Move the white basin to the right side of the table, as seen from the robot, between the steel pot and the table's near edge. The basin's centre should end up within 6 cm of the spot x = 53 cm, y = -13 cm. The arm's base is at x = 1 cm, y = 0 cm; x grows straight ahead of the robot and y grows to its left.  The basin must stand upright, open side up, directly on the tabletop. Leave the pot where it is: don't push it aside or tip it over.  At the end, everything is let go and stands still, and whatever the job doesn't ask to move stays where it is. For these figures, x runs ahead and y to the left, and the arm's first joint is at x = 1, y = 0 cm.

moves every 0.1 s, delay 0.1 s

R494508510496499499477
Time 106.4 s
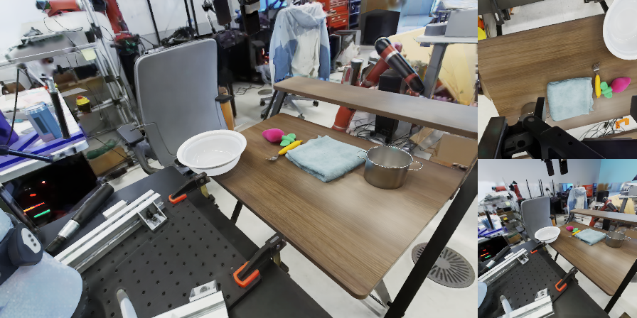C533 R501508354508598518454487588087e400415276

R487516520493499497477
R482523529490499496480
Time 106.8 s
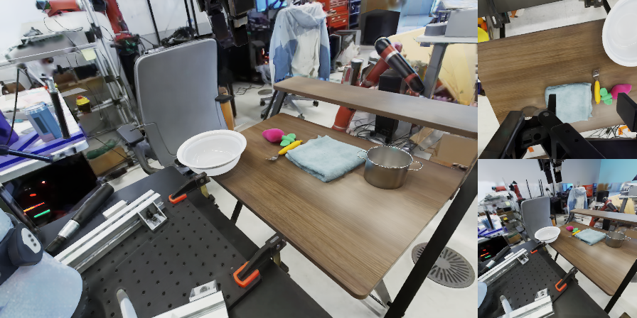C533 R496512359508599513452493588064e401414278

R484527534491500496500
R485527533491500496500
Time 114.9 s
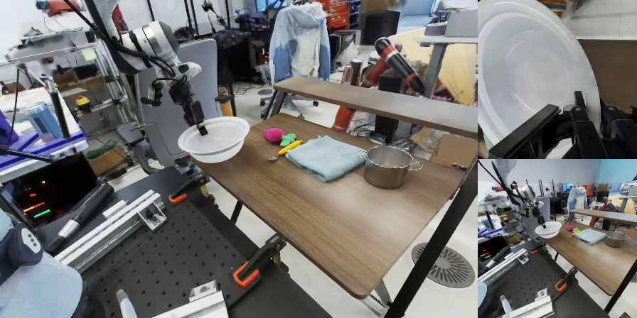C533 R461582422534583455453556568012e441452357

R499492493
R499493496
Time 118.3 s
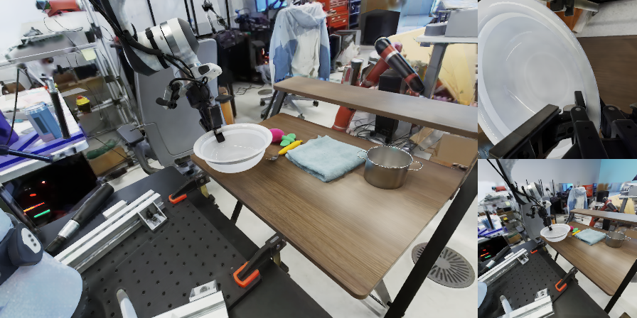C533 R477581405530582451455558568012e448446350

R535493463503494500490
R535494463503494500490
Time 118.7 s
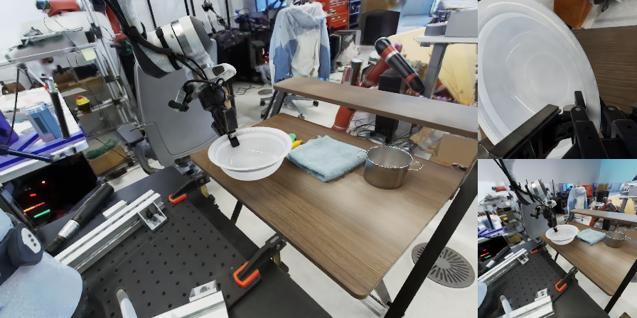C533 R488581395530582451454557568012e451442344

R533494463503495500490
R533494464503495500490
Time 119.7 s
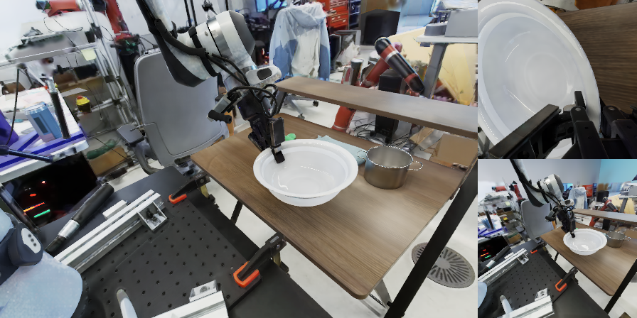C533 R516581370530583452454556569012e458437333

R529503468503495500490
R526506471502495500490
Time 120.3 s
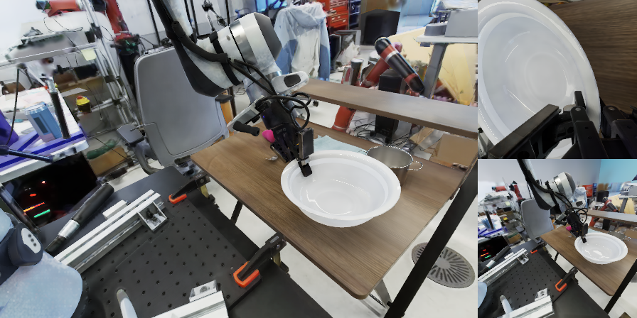C533 R527583358530583453454556569012e462437329

R505520496502495501490
R507517498503496500490
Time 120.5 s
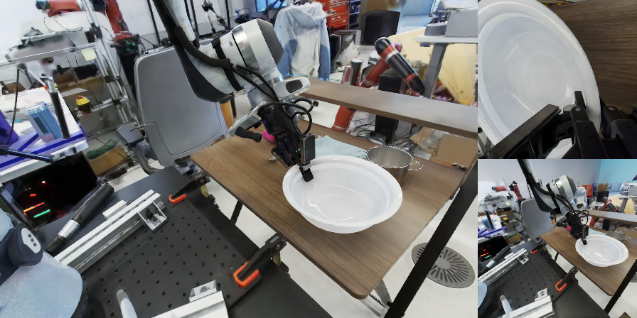C533 R528586356530583453453556568012e463438330

R506511500503496500490
R505510502503497500490
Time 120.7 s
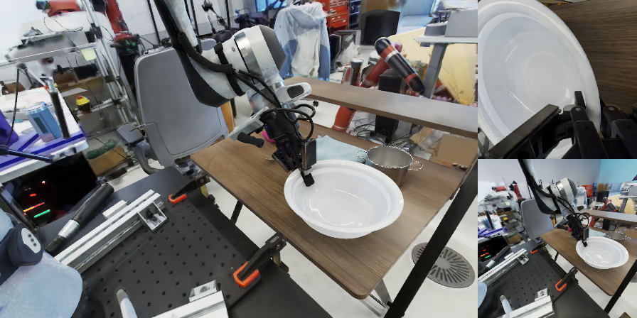C533 R528588356530583453452556568012e464439330

R504510503503497499490
R504511504503497499490
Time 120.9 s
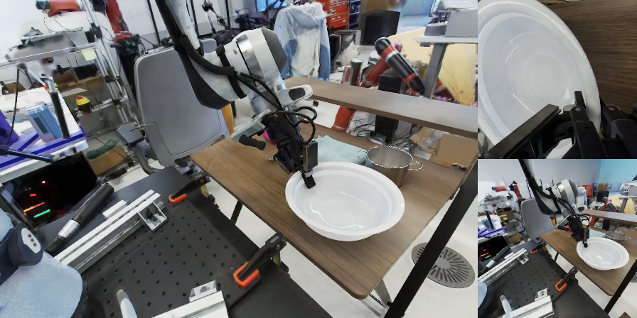C533 R528589355530583453452556568012e465440331

R503513503503497499490
R503512503503497499490
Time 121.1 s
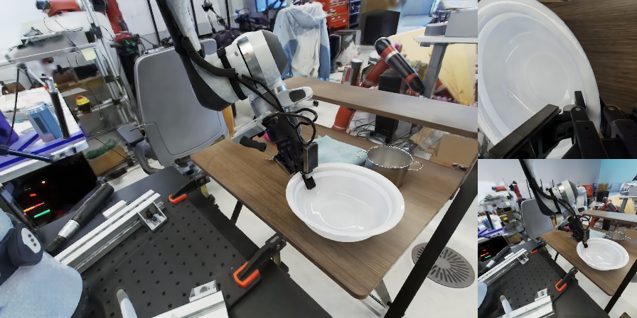C533 R529590355530583453452556568012e465441331

R503509503503497499490
R503506503503497499490
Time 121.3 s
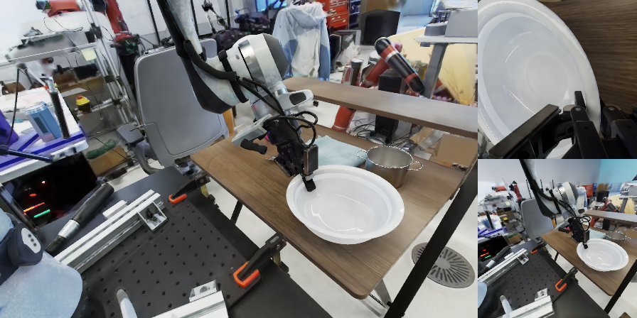C533 R529591355530583453452555568012e466442331

R502504504503497499490
R502503504503498499490
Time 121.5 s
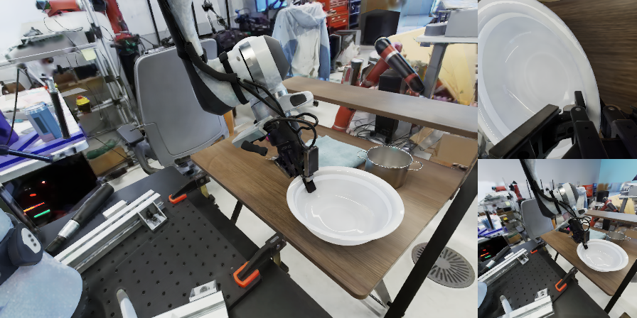C533 R529592355530583453451555568012e466442332

R502503503503498499490
R501502502
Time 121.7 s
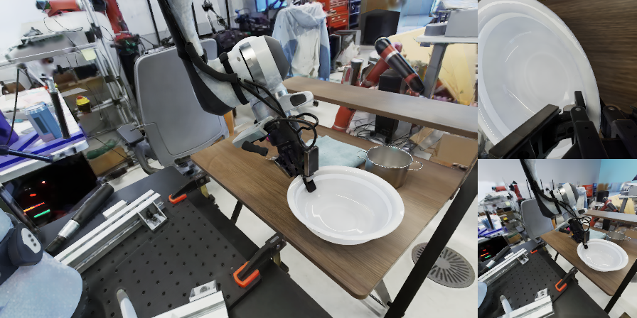C533 R529592356530584454451555568012e466442332

hold
hold
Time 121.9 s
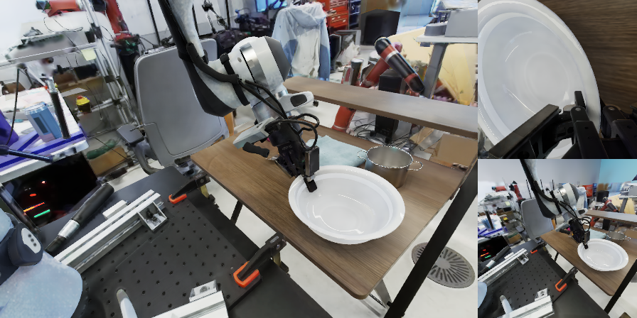C533 R530593356531584455451555568012e466442332

R498500499
R497500499
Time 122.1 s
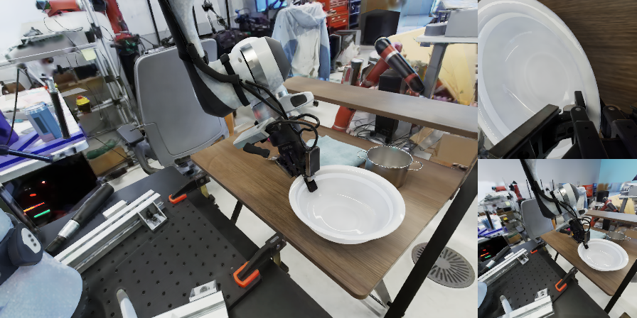C533 R530593356532584456451554568012e466442332

R497500499
R497500499
R497500499500500500540
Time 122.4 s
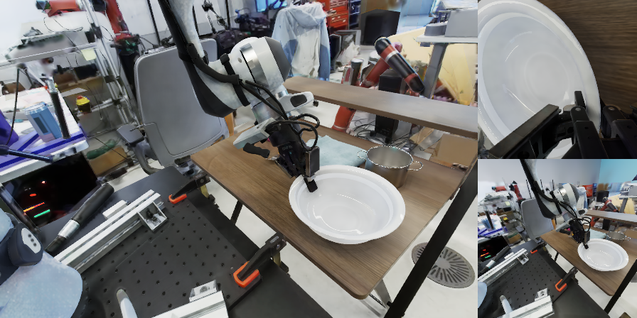C533 R530593356532584456451555568012e466442332

R497500499500500500540
R498500499500500500540
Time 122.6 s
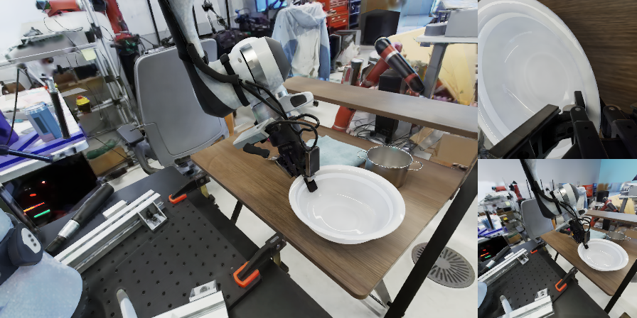C533 R530593356532584456451554568017e466442332

R500498499500500500540
R502497500500500500533
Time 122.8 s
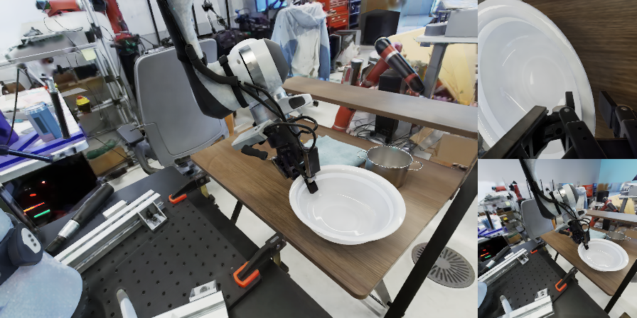C533 R529594356531584456450554568036e466442332

R503497500500500500524
R502497500500500500515
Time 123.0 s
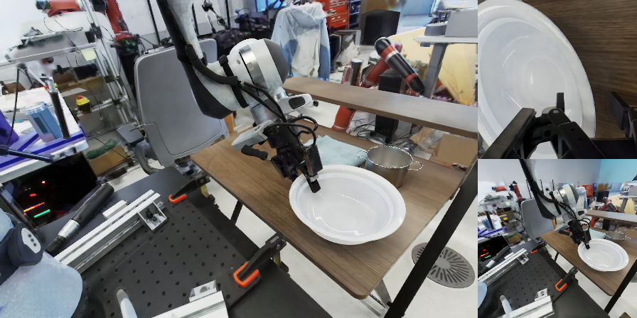C533 R529593356531584456451554568054e466442332

R502498500499500500506
R501498500
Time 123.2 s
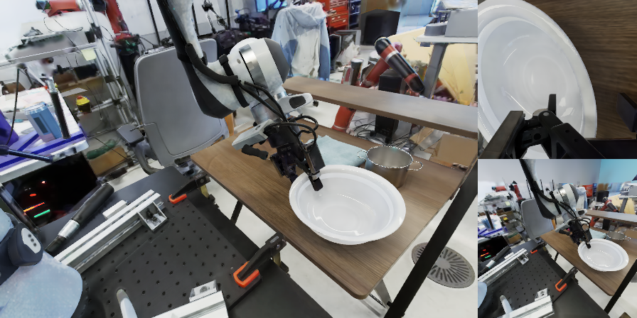C533 R529593356531584456451554568065e466442331

hold
hold
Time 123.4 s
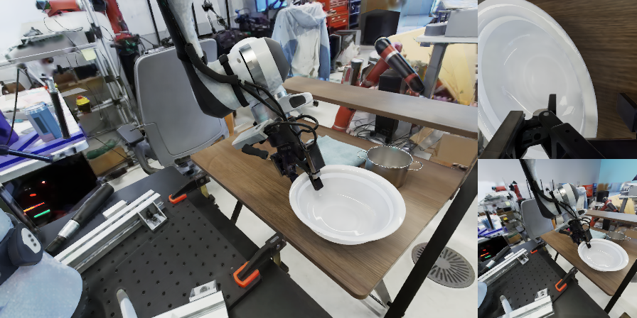C533 R529593356531584456451554568065e466442331

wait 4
R497489505
R493478511
R489458516
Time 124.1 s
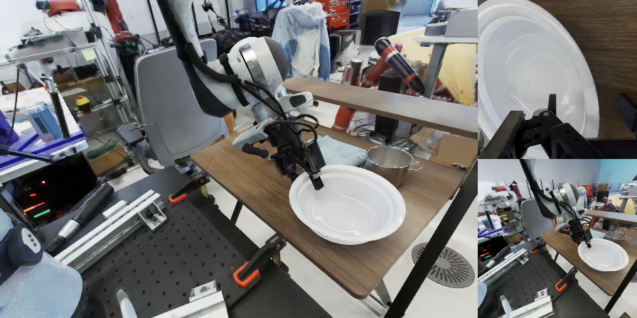C533 R529592356532584456451554568065e466442331

R486442518
R485431513
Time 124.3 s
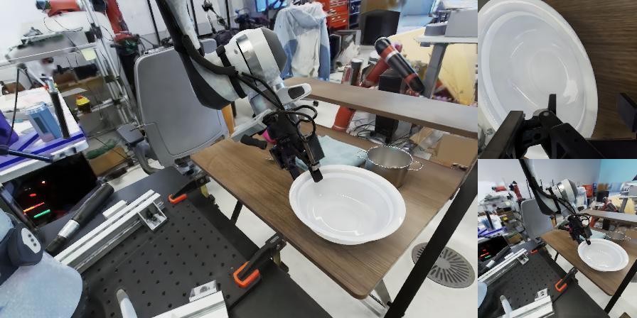C533 R529587359532584456451555568065e464439330

R485425507
R485446501
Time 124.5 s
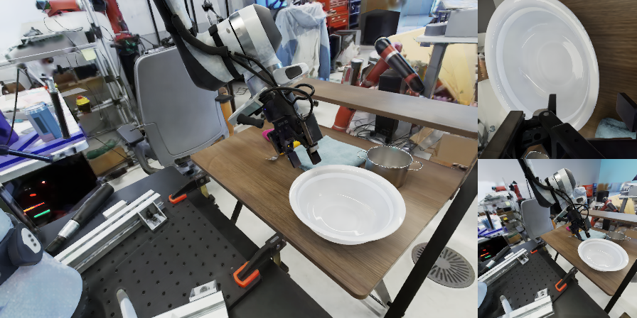C533 R529577362532583455451555568065e459434328

R486469497
R487490495
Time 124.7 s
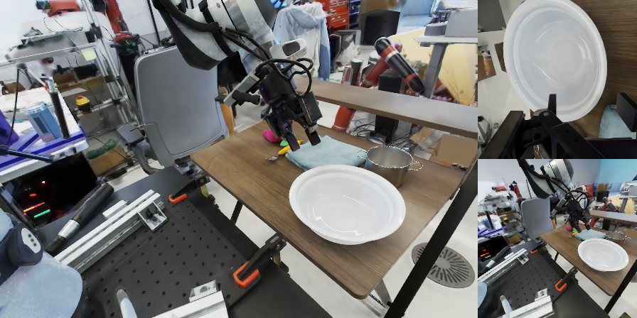C533 R529567363533583456451555568065e455429325

R488502496
R490505498
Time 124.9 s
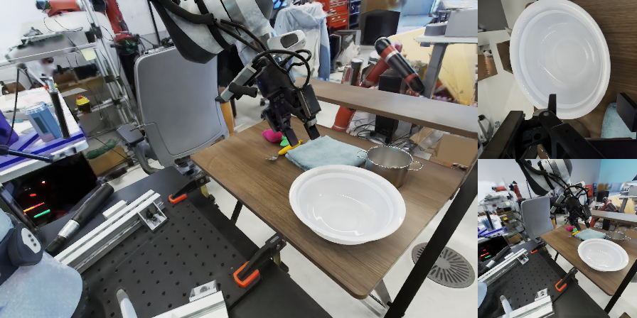C533 R528565362533583456451555567065e453428323

R493503500
R497501502
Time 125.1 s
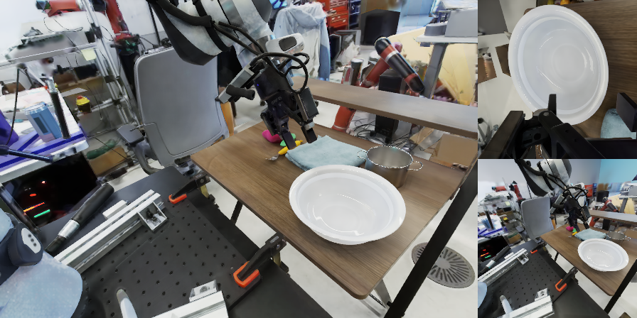C533 R526566361532584455451555568065e453428323

R499499503
R500499502
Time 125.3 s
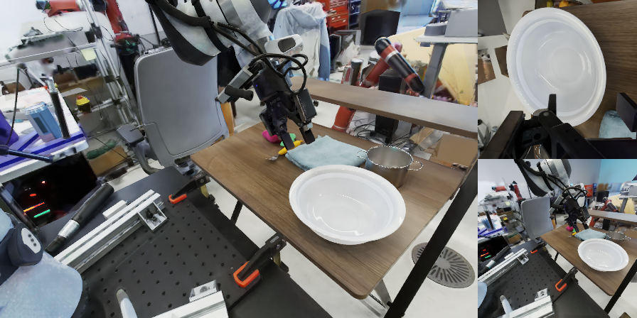C533 R525566361531584455451555568065e453428323

R501499502
R502499501
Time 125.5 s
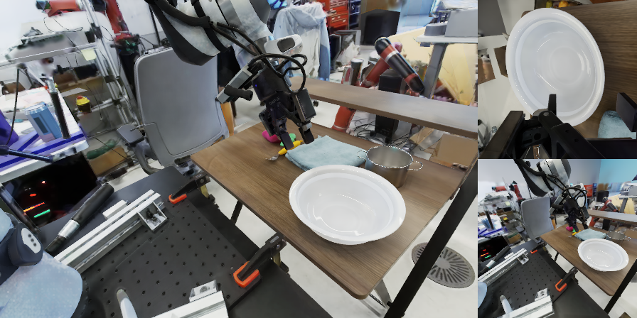C533 R525566361531584455450555568065e453428323

R502499501
R502499501
R502499501
R502499501
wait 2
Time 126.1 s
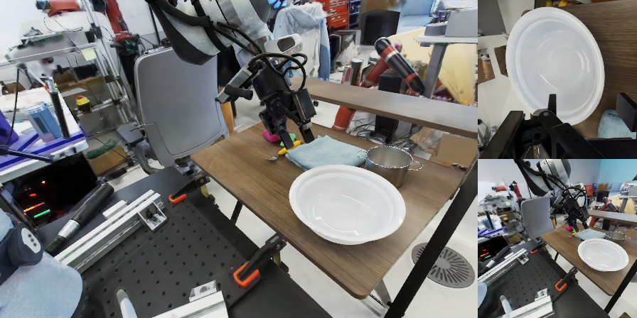C533 R525566362531584455451554568065e453428323

hold
hold
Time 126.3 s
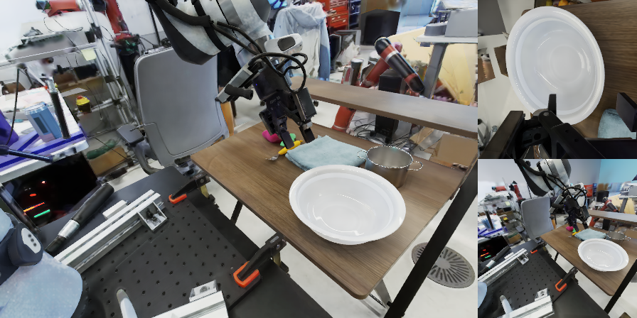C533 R525566362531584455451554568065e453428323

hold
hold
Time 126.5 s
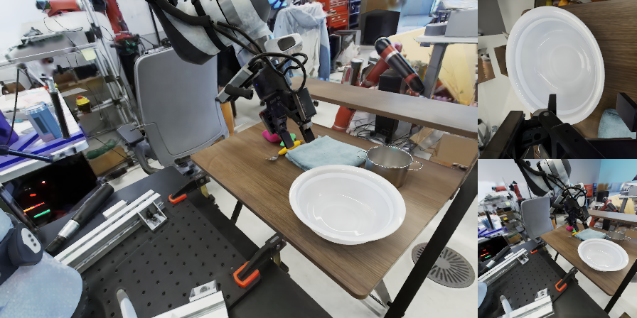C533 R525566362531584455451554568065e453428323

hold
hold
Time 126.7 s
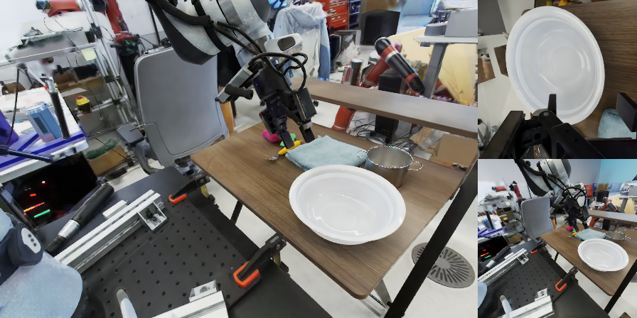C533 R525566362531584455451554568065e453428323

hold
hold
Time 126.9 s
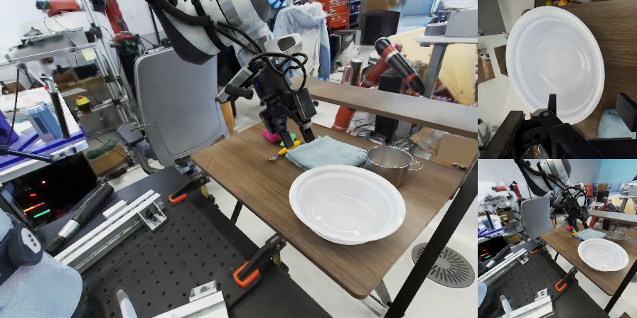C533 R525566362531584455451554568065e453428323

hold
hold
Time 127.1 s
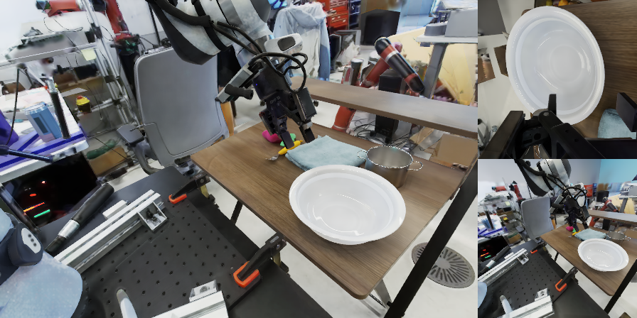C533 R525566362531584455451554568065e453428323

hold
hold
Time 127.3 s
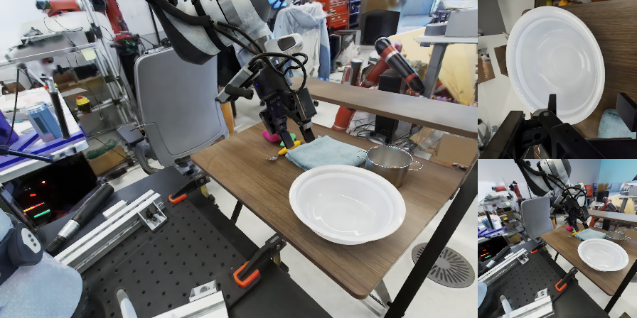C533 R525566362531584455451554568065e453428323

done
